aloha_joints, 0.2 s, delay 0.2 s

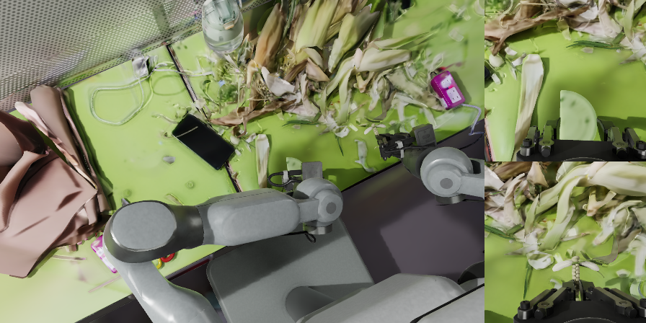R joints 56 -4 -118 136 113 -18 54, 363 -320 77, 50 -4 -87, -9 -100 0, 9. L joints -29 -79 85 -111 -145 0 -68, 367 -90 71, 38 -14 -91, -35 -94 0, 50. Camera 235 129 1230, 19 -9 -98, -43 -90 0
[-0.513, -1.375, 1.484, -1.942, -2.537, 0.005, -1.181, 0.55, 0.983, -0.069, -2.055, 2.371, 1.979, -0.317, 0.937, 0.10]

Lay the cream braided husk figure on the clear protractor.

[-0.395, -1.564, 1.426, -1.780, -2.516, -0.005, -1.255, 0.50, 0.981, -0.058, -2.060, 2.377, 1.985, -0.286, 0.959, 0.04]
